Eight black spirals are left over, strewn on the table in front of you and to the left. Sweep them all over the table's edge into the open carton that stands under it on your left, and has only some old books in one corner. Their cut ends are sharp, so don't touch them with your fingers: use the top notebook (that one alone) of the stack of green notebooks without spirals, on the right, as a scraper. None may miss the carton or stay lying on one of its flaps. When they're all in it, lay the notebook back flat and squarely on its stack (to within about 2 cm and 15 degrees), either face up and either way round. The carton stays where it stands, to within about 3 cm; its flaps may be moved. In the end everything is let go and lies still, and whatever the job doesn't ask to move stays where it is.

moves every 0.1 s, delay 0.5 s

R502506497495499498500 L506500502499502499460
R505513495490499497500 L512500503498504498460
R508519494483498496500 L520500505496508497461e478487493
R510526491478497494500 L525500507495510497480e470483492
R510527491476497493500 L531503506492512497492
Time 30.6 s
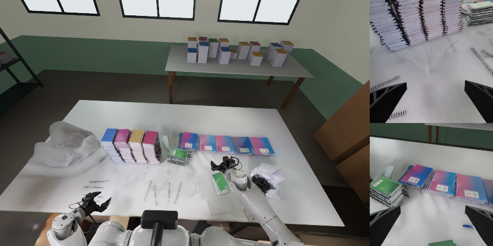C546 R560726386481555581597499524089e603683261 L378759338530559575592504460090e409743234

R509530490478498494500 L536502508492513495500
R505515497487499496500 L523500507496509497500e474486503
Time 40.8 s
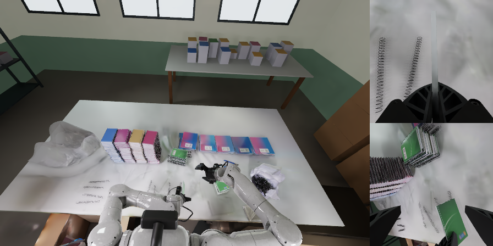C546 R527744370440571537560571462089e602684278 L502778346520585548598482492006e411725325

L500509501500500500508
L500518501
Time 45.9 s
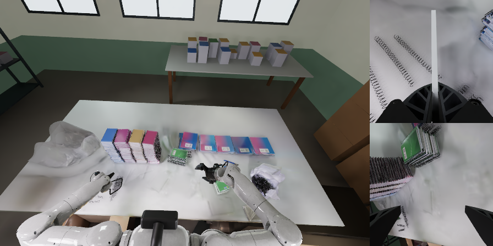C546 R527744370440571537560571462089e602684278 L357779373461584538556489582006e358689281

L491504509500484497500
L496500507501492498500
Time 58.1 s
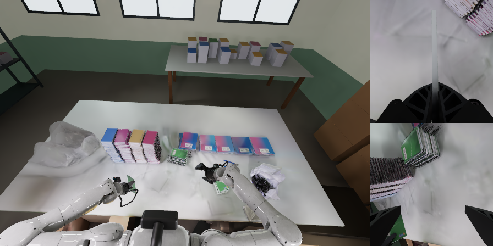C546 R525744369440571538560571462089e602683278 L421763354523588542583460539006e357677271

R464506495 L567491513505524488495e528563534
R471513501e491505527 L568491513505524488495e536560536
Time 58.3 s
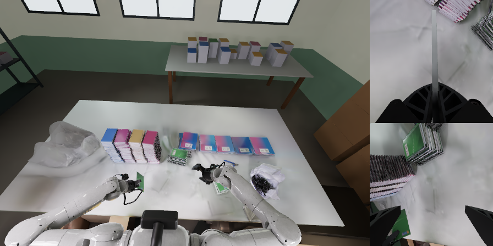C546 R515743367441571538559571462089e601682281 L438761358541583539585450518006e357688277

R476518505e490509526 L568491512505523486495
R482518508 L554493509504518489495
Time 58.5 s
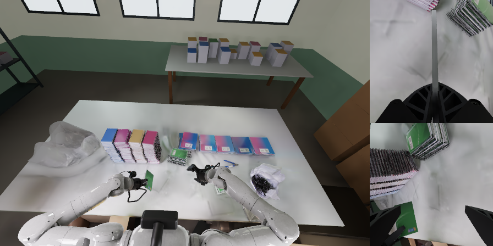C546 R508742365441571539559571462089e600682285 L448759360551579535583444505006e359696282

R486515508 L541494507502513493495
R492509504 L521497504501507497495e512502517
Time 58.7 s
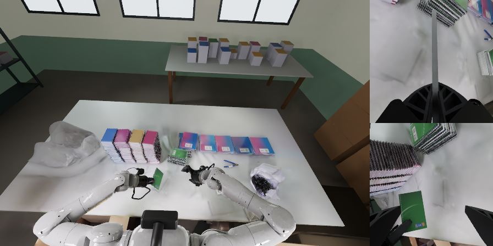C546 R501743365441571538560571462089e599681290 L461758362562574527578439487006e364707289

R497504501 L508498503e502496508
L499501503
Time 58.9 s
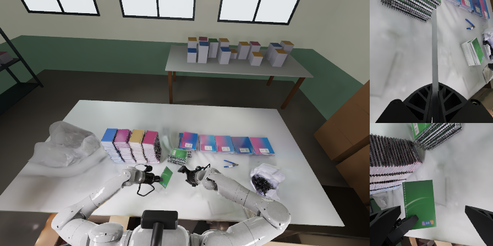C546 R495748366440571538560571462089e596682296 L477756365574565516566432469006e373719297

hold
hold
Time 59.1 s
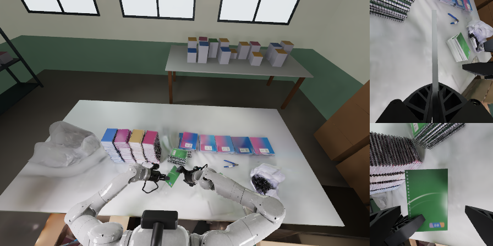C546 R493750367440571538560571462089e595683299 L483755366577562511562430464006e376721301

hold
hold
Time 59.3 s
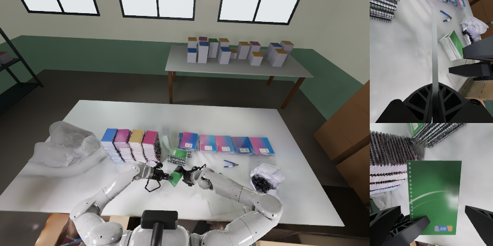C546 R493750367440571537560571462089e594683300 L485754366578561510560429462006e378721303

hold
hold
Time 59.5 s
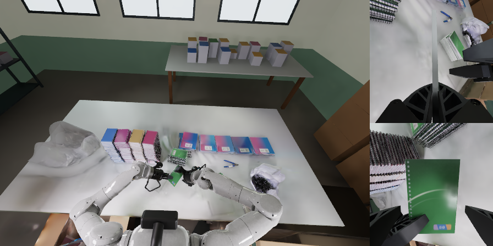C546 R493750367440571537560571462089e594683300 L485755366578561510560429462006e378721303

R496508505
R491515510
R492514507
R494509504e496511506
R495506503e498513503
R494505503
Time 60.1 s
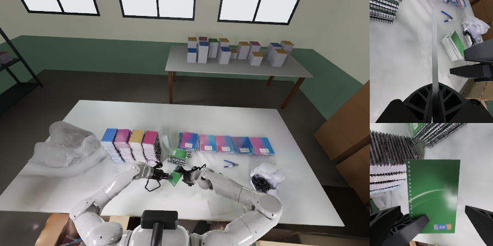C546 R491752369440571538560571463089e593684302 L485755366578561510560429463006e378721303

R496502502500500501479
R498500501500500500479
